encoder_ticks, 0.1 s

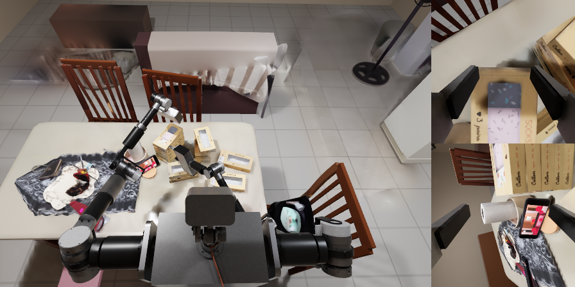R joints 122 -113 -117 -76 11 51 76, 542 194 223, 64 64 -42, -30 -28 -91, 79. L joints -149 -92 128 -56 -31 86 -4, 769 205 228, 30 -18 -93, -49 -87 1, 47. Camera -132 4 1282, 57 -3 -82, -2 -100 2
3434,762,718,1179,2169,2625,2918,79,350,999,3504,1408,1690,3029,1998,47

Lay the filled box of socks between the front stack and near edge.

3478,750,695,1231,2155,2607,2958,80,350,999,3504,1408,1690,3029,1998,46
